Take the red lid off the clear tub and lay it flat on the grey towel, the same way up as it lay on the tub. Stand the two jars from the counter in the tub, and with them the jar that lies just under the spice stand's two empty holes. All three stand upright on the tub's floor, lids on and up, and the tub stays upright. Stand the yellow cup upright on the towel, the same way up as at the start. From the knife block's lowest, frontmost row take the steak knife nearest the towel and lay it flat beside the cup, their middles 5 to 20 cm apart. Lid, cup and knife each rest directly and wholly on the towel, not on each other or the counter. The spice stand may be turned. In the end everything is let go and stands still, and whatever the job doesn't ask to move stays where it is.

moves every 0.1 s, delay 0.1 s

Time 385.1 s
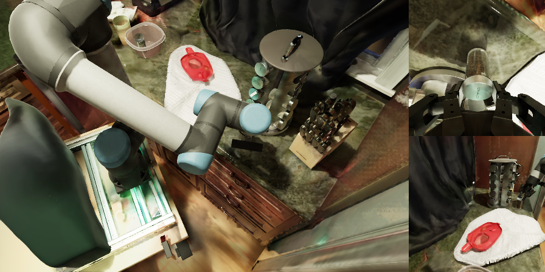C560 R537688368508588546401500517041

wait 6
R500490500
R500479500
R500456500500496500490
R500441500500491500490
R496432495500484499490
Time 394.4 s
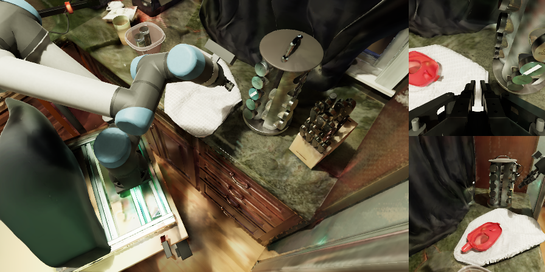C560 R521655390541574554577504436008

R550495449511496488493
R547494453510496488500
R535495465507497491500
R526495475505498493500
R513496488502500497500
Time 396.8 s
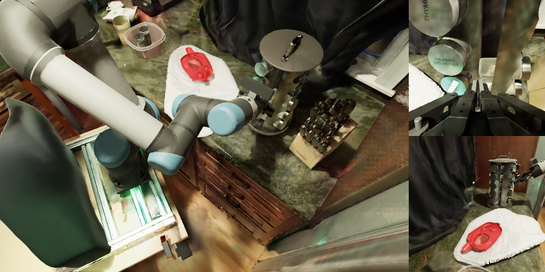C560 R547660379549557566580500440002

R489504516500508501499
R489502516500511501499
R489502516500510500499
R491503517500510500499
R492503517500510500499
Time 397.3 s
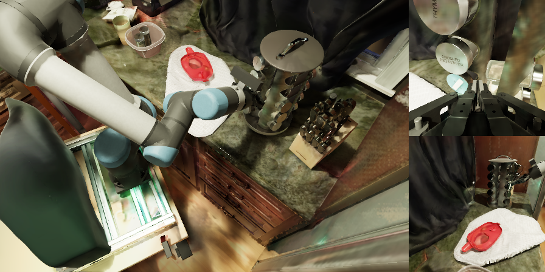C560 R543660387558557558571499430002

R494503518500510501499
R494503518500510501499
R496503519501510501499
R497503518501510501499
R499504518500510501499
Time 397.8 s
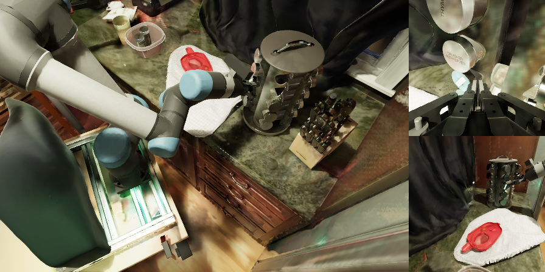C560 R541660394566557549560500420002

R500504518500510501499
R501503516500509500499
R501502513500507500499
R501502507500504500499
R501501503
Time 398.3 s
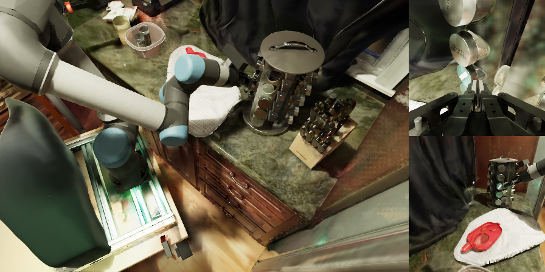C560 R541661402572557539548500412002

hold
hold
hold
hold
hold
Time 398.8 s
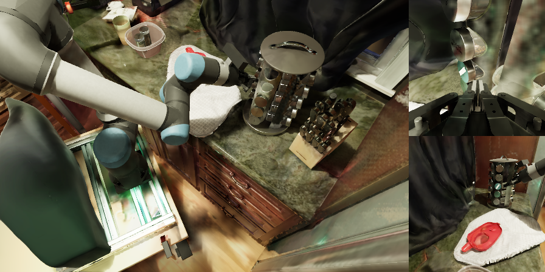C560 R541661402572557539548500412002

hold
R491494495
R482487491
R471480475499494501514
R466479463499488501509
R474485451498479502532
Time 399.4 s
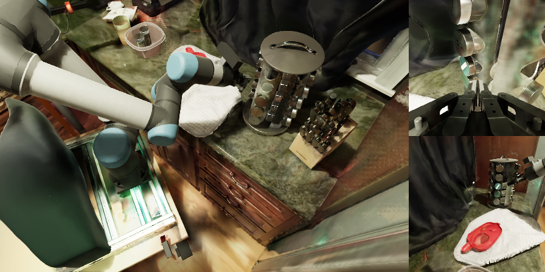C560 R534656396570559542551500414007

R487492463499482500521
R497497463498480501522
R497496472499485500511
R512494465498478501521
R528494464498473501521
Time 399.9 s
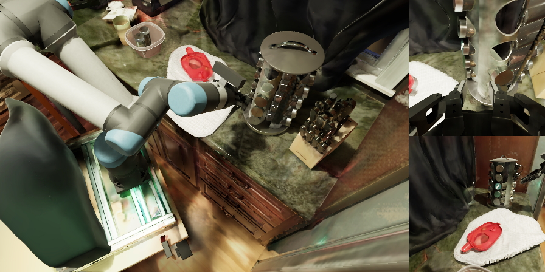C560 R530653379553561559574500433034

R534495467498475502529
R529497479499482501517
R515499492500493501508
R507500497500497500500
hold
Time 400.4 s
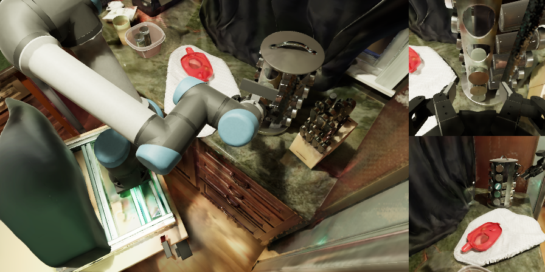C560 R541651368533563570590500457063

hold
hold
hold
R502507505
R504514509
R508522517
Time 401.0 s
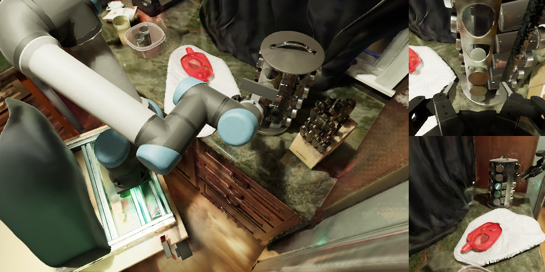C560 R542652369534563570590500457063

R511526522
R511524523
R509519519
R506513514
R505511512
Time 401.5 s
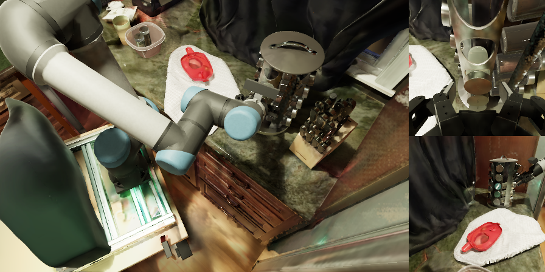C560 R546661378534563570590500457063

R502507507500500500460
R501504503500500500460
R500502501500500500460
R500501501500500501460
R500501500500500501460
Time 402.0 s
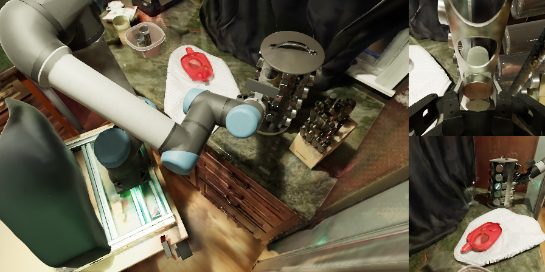C560 R547664380534563570590500457041

R499501500500500500460
R500501500500500500460
hold
hold
hold
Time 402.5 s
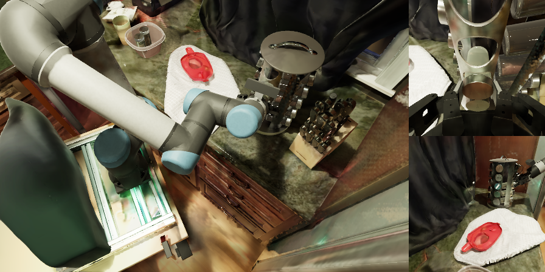C560 R547664380534563570590500457041

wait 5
R497499494
R494498489
R489496479
R487494475
R485492468
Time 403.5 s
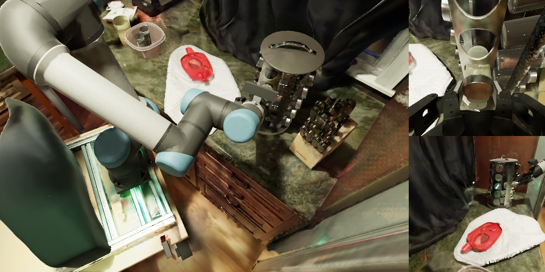C560 R544663376533563570590501457041

R484491466
R482491462
R482490461
R478489466499503502490
R474489472498505505490
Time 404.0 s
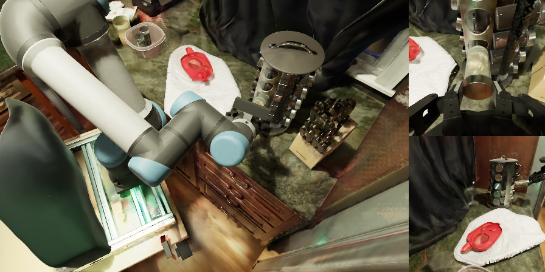C560 R536660360533564570590502456041

R469492496495511512490
R467494514492515516490
R463496537490521522490
R461497546489523525490
R463499560490524526490
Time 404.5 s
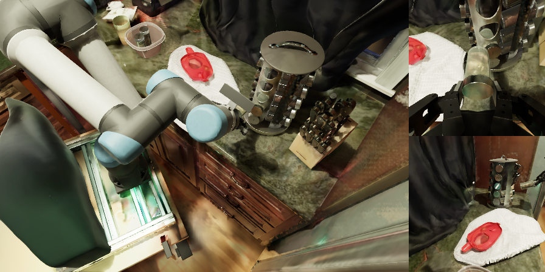C560 R521658363529578556576517437041

R466499565490523525490
R469499571491522523490
R471498572491520522490
R470498572492518520490
R468497570493517519490
